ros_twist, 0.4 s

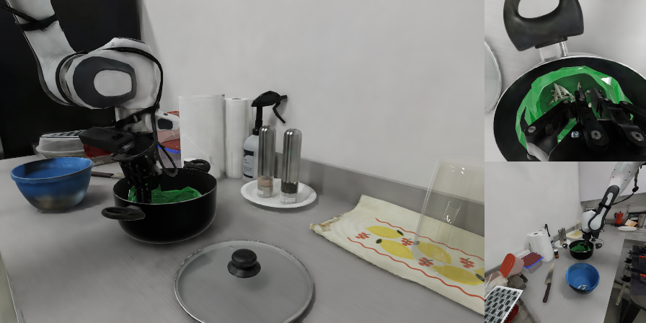R 531 16 80, -1 1 -100, -19 98 1, 17. Camera 239 -596 368, 68 68 -29, 71 -70 2

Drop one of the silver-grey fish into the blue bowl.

twist: {linear: {x: -0.001, y: -0.002, z: -0.056}, angular: {x: -0.01, y: 0.00, z: 0.02}}
gripper: {position: 0.017}
